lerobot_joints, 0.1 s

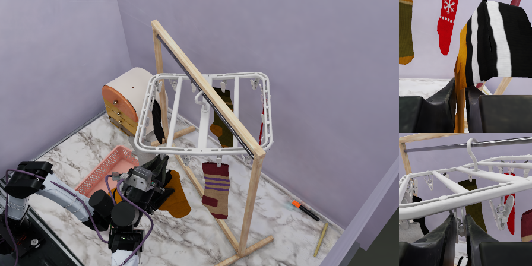R joints 38 67 58 38 21 -9, 347 -112 472, 86 23 45, 28 -96 -4, 13. L joints -61 114 68 77 -40 -2, 358 -111 305, 88 -27 39, -41 -84 35, 11. Camera -86 -638 1371, 48 43 -76, 67 -74 0
{"right_j1.pos": 37.9, "right_j2.pos": 67.3, "right_j3.pos": 58.5, "right_j4.pos": 37.9, "right_j5.pos": 20.8, "right_j6.pos": -9.0, "right_grip.pos": 14, "left_j1.pos": -61.0, "left_j2.pos": 114.2, "left_j3.pos": 68.1, "left_j4.pos": 76.6, "left_j5.pos": -39.8, "left_j6.pos": -1.8, "left_grip.pos": 13}

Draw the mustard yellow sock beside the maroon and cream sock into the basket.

{"right_j1.pos": 37.9, "right_j2.pos": 67.4, "right_j3.pos": 57.7, "right_j4.pos": 36.7, "right_j5.pos": 20.2, "right_j6.pos": -8.9, "right_grip.pos": 0, "left_j1.pos": -61.0, "left_j2.pos": 114.1, "left_j3.pos": 67.9, "left_j4.pos": 77.7, "left_j5.pos": -39.2, "left_j6.pos": -1.8, "left_grip.pos": 0}
